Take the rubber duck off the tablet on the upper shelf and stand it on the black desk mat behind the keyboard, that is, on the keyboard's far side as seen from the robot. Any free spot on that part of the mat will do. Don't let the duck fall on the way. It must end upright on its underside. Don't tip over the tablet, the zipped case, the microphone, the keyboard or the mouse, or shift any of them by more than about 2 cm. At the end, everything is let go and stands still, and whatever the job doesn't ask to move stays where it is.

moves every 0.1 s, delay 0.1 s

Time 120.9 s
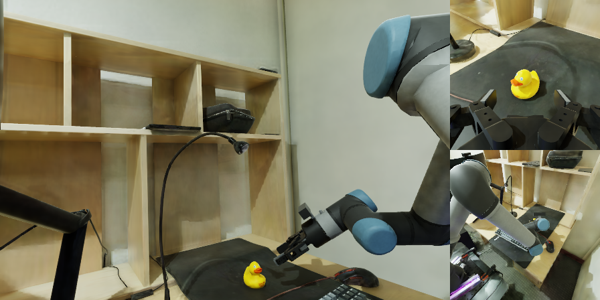C496 R535569439421556524529500596085

hold
hold
hold
hold
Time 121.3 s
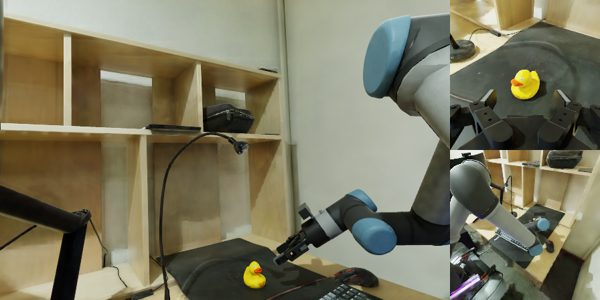C496 R535569439421556524529500596085

done
